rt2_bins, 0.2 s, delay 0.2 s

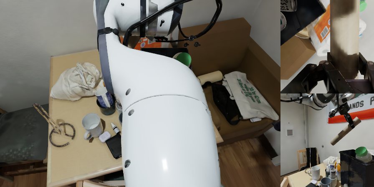R 725 -162 547, 61 -13 -78, 62 69 37, 46. Camera 149 0 919, 56 -13 -82, -23 -97 0

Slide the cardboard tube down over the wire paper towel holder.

0 120 169 130 111 118 131 124
